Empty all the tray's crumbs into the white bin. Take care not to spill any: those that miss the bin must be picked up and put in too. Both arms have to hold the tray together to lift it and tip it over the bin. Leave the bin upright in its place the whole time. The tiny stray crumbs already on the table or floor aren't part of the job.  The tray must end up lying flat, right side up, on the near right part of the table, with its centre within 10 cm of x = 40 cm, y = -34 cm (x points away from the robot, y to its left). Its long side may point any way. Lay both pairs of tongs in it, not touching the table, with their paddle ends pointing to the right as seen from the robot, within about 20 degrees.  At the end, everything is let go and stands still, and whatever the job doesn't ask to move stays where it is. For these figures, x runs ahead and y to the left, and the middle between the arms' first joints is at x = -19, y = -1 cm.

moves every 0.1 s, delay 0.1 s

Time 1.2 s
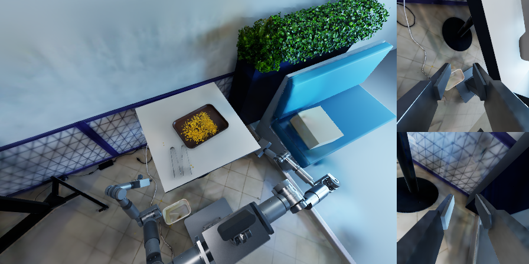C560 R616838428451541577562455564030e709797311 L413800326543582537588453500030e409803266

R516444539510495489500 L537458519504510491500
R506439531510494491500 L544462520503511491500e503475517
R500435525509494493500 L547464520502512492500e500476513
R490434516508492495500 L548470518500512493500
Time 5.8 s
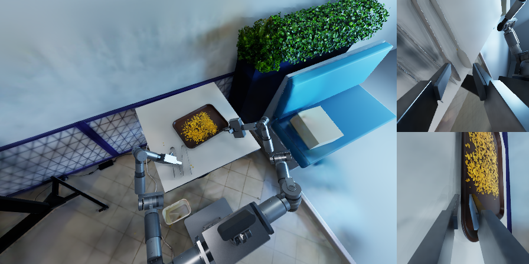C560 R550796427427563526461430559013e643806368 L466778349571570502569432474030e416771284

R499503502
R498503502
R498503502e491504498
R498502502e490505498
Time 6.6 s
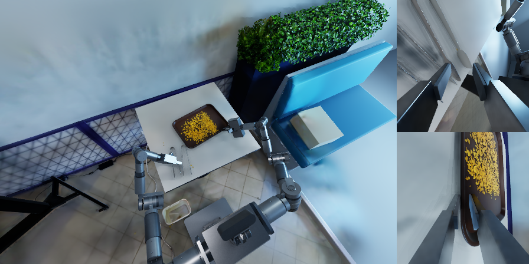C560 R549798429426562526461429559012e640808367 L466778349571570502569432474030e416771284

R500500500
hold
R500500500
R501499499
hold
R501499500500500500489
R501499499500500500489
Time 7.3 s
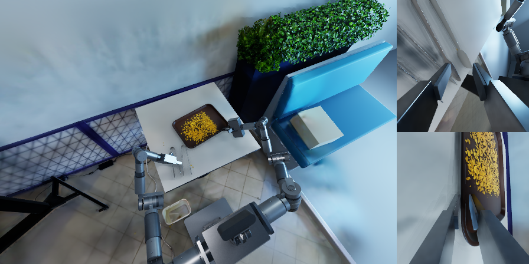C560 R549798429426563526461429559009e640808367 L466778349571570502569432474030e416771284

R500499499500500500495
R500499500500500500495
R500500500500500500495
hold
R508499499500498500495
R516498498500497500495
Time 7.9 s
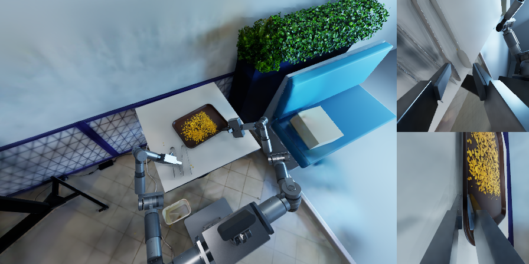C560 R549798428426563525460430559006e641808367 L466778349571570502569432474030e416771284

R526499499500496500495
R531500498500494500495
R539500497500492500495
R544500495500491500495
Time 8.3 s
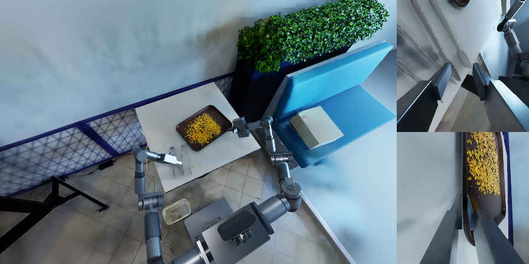C560 R560797427424563519455430555006e647807366 L466778349571570502569432474030e416771284

R547501491500489500495e521497495 L506502503e497498499
R547501487500487500495e520496496 L512505506e500498501
R538500479500485500495 L516508508
R532500473500483500495 L520509510
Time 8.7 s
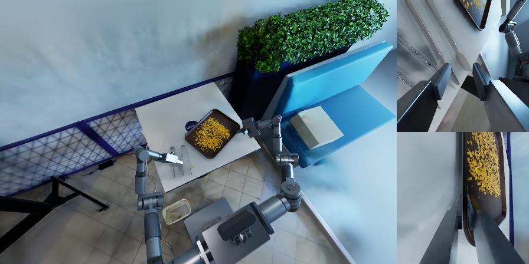C560 R578798421422563504446430546006e655805365 L469779351571570503569432475030e416771285

R518499468500483500495 L523509511
R508499465500483500495 L524509511
R500500467501485500495 L524508511
R495501470501487500495 L524509511
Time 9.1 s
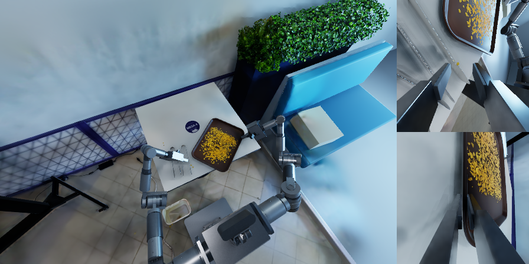C560 R585798407424563485436430532006e658804364 L477782356571571503569432475030e421770287

R493500476500490500495 L520507508e506495503
R493500481500493500495 L516505506e502494502
R495500490501497501495 L507503503
R498500497 L502501501
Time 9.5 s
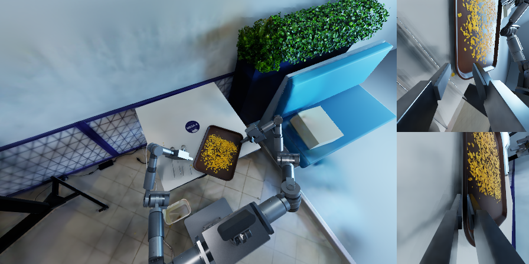C560 R582798398426563475432430523006e656805365 L485786359571570502569432475030e424769288

hold
hold
hold
L502503501
L503506502
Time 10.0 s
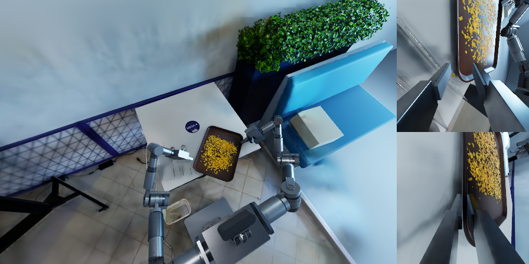C560 R582798398426563475433430523006e656805364 L485786360571570502569432475030e425769288

L503507503
L504507503
L504508502
L504508502e497497500
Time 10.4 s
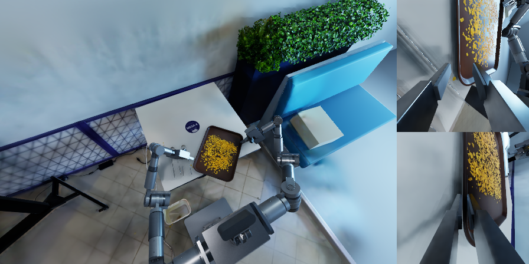C560 R582798398426563475433430523006e656805364 L486788361571571503569432474030e425769289

L504507503e496496500
L501508502
L504508501
L505508500
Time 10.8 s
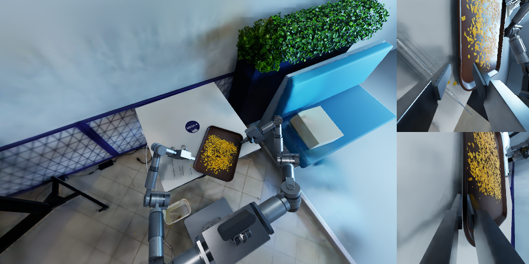C560 R582798398426563475433430523006e656805364 L488791362571570503569432475030e425770289

L505507499500501500495
L505507498500501500495e498501499
L506507498500500500491
L505508498499500500492
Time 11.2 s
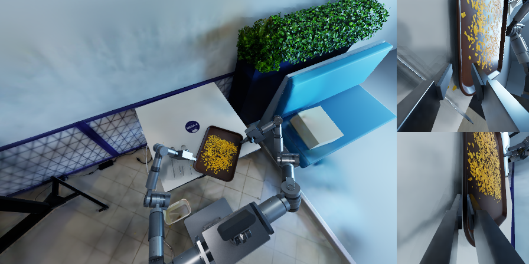C560 R582798398426563475433430523006e656805364 L491794361571570502568432474022e425771288

L505507498499500500491
L505506498500500500493
L505505498500500500494
L504505498
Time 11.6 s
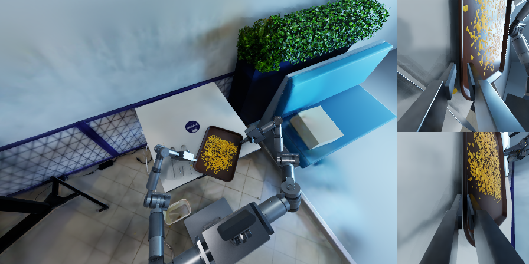C560 R582798398426563475433430523006e656805364 L492796361571570502568432474014e425773288

L503504499e494500498
L503503499e494499498
L500504499
L501503499
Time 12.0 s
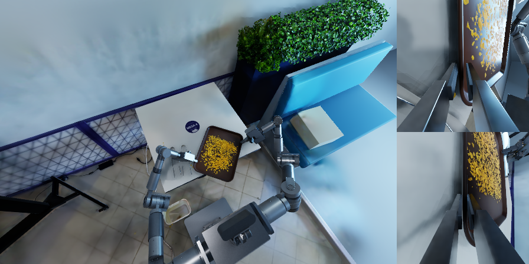C560 R582798398426563475433430522006e656805364 L494798360571570501568432475012e424774288

L502503499
L502503499
L502503499
L502503499
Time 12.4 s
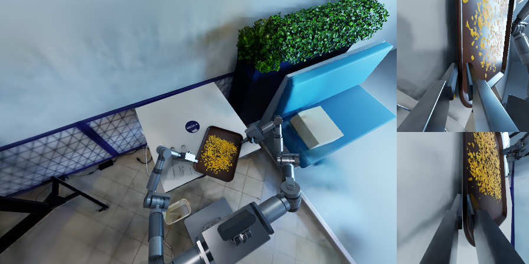C560 R582798398426563475433430522006e656805364 L495798360571570502568432474012e424775287

L502504499
L503504499
L500500500
L500500500
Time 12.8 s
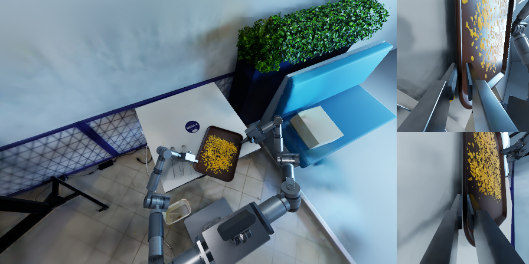C560 R582798398426563475433430522006e656805364 L495799360571570502568432474011e424775287

L501500500
L500500499
L499499499
hold
L499499500500500500489
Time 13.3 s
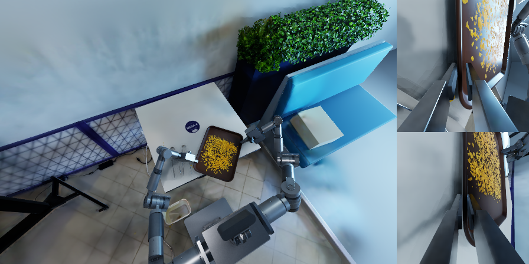C560 R582798398426563475433430522006e656805364 L495799360571570502569432474011e424775287

L499499500500500500489
L499499501500500500495
L500500500500500500495
L500500500500500500495
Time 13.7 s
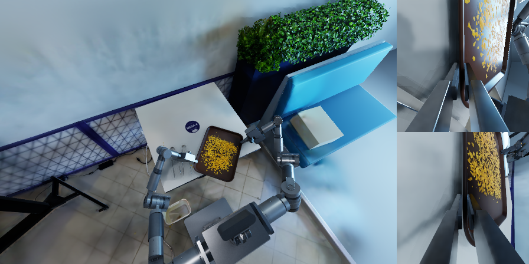C560 R582798398426563475433430522006e656805365 L495799360571571502569432475006e424775287

hold
R497478501500499500495 L498475497501499501495
R494456501500497501495 L496451493501498501495
R483458494502498502495 L485456489503499501495
R475472486503499501495 L476474484503500501495
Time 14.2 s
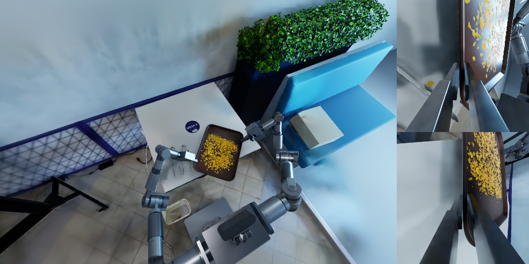C560 R580788397426562474433429521006e652801369 L494788357570571503570432477006e422771287

R467483474503500501495 L465484478503501501495
R462486466503502502495 L458486473503502502495
R461494457503503502495 L454491470503503502495
R461500452502504502495 L454496468503504502495e478516483
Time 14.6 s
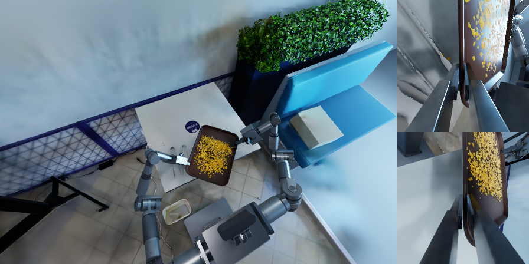C560 R567780386425562478434427519006e644802370 L480780347568573504571435472006e411771282

R460506449501504503495 L452499465502504503495e481518483
R459509447500503503495 L454499464501504502495
R457509447499502502495 L452498461499503502495
R457507447498502502495 L452497458498502502495
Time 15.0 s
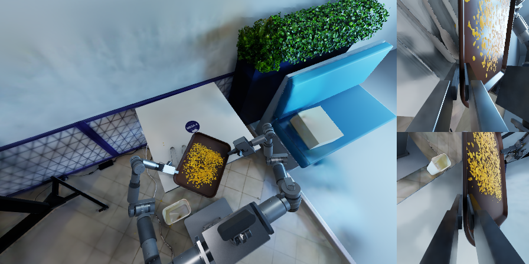C560 R550782365421559483438424522006e635810366 L460779332566575501571438467006e401776275

R457504448497501502495 L454495456498501502495e476509477
R458503449496499502495e454512488 L456494454497500502495e477507475
R462501451496498502495e454509487 L463493452497498501495
R464499451496497502495 L465492450498497502495
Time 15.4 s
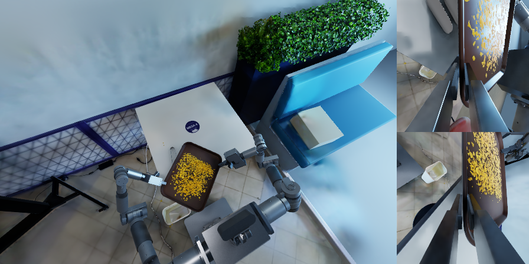C560 R532784344419556482441424526006e620815361 L443777313564577496572438469006e391778265

R467499454497496502495 L469491448498496502495
R469499456498495502495 L472491447499495503495
R467500455499495502495 L471494444500495503495e462493444
R465501453499495502495 L469496441500495503495e461491434
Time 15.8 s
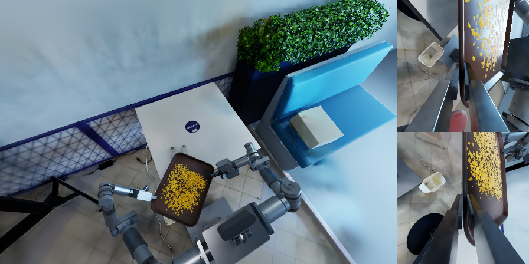C560 R519784326419554476441423526006e604818356 L431774290562578497575439475006e379779249

R463504450499496502495e458508472 L463502441500496502495
R461507448499497501495e458509467 L461506443500497502495
R459512446 L457514447499498501495e481501428
R458516446498499499495 L455520452499499499495e487502426
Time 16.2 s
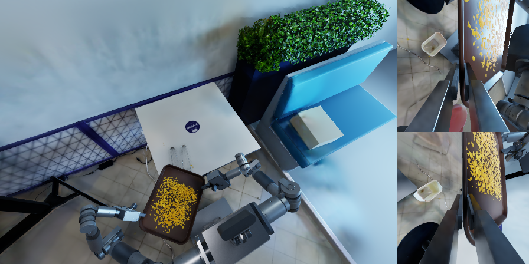C560 R503786307419552473442421523006e589820346 L417774267561580500577441478006e367778224

R464514447498501498495 L458520456499501499495
R470511447499502498495 L463516459499502499495
R476508450 L470512462e498493449
R480505453500501500495 L476509464500501500495e499487447
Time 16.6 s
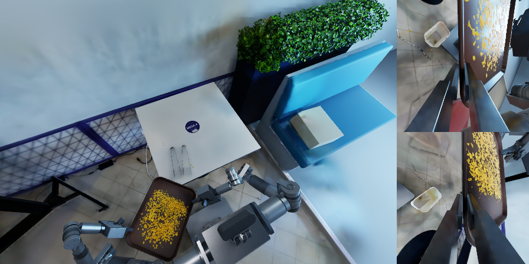C560 R488792287419553474442422525006e576821333 L401781249562579498576440475006e365780201

R481505461 L478507464
R482505467500498500495e486493492 L481505467500498501495
R479510474500497501495e494496498 L481508470500497501495e506495462
R476515479500498501495 L479512471499497501495e507495463
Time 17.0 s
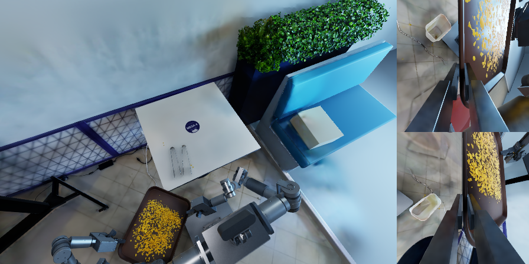C560 R480794272419552474442422524006e570821326 L393784236561579499576441475006e366779185

R478528482499498499495 L479528474497497500495
R481537485498498497495 L481542480498498497495
R487545494499499496495e515511503 L489552489499497496495e517538489
R493549500499499496495e520511510 L496557494499497496495e519535485
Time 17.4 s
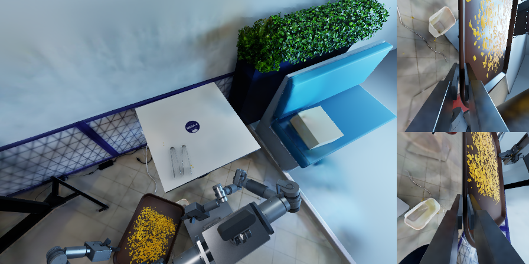C560 R471805265420552471441423523006e572824323 L384797226562579500577440477006e370786176

R499552504500498496495 L503561492498497496495
R503554505500498495495 L507563493499497495495
R507554505500498495495 L513564493499496494495e528535483
R511554504500497495495 L517564493499496494495e528528476
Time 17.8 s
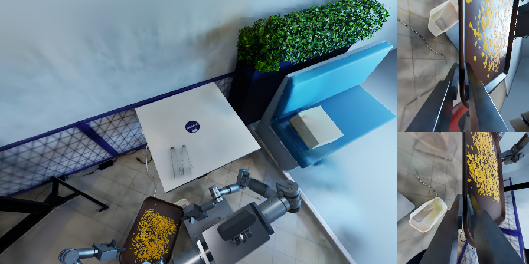C560 R470826266424556468436426522006e582830326 L384821224565576503575437480006e380802172

R514554504500497495495 L520564489498496495495
R517554504500497495495e532521487 L524564490498496495495
R520553504500497495495e534522481 L528563490498496494495e532523479
R522552502499497494495 L530562490499496494495e532519479
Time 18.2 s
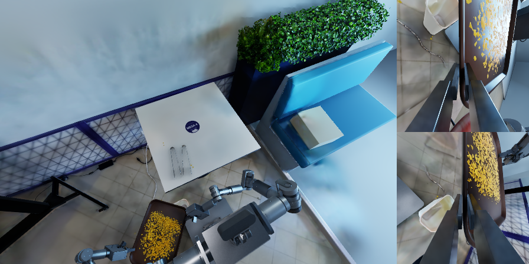C560 R476847267429561465431430518006e594836325 L392847222569572506572432483006e393814165

R524550502499496494495 L532561487498495495495
R524549503500496495495e532515483 L534559488498495494495
R525549503500496495495e532516476 L536557488498495494495
R526546500497497495495 L537555488498495494495
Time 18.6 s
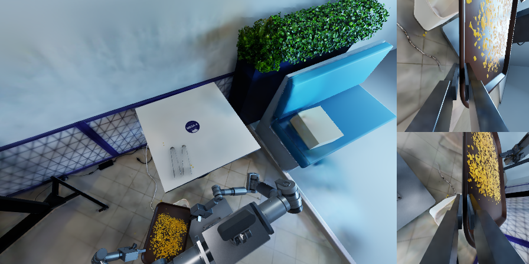C560 R485867268435565460425435514006e606842320 L403872218574567510568428487006e406822159

R526543501497497495495 L538551488497495494495
R526541503498496494495e522508484 L537548489497495494495
R524537504498496494495e518508480 L536543490497495494495e530516502
R521533501496497495495 L534539490496495494495e527515504
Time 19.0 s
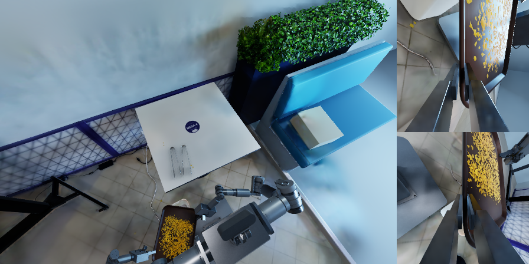C560 R495884269443568455420441511006e616846315 L417893213577562513563423494006e418828156

R518528503496496494495 L531532492495495493495
R516524505495496494495 L528527492494495493495
R510516506495496494495e495502491 L522519493494495494495
R505509508496496494495e489501490 L518513495495496494495
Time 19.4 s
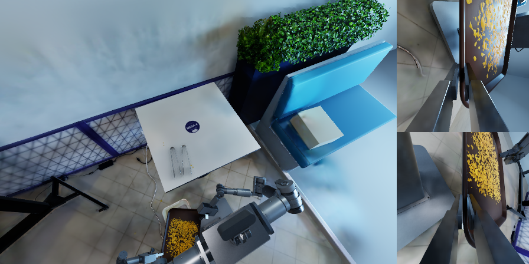C560 R502895270452570447415449510006e619846314 L429906209582556514556417503006e426833158

R500500506495498494495 L514506497495497493495
R500497505495498494495 L510501498495497493495
R498494505496498495495 L506497499496498495495
R497492505497499496495 L504496499496498496495
